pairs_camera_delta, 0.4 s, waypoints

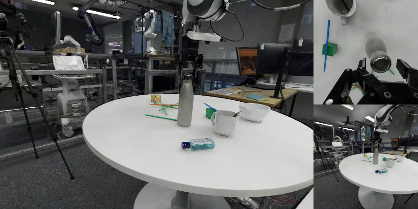R 140 -131 737, -3 97 25, -92 7 -38, 67. Camera 307, 3 -96 -26

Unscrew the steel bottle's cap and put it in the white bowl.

position x=+3 y=+3 z=+0 rotation rx=+0.3 ry=+0.7 rz=+0.0 grip=-1
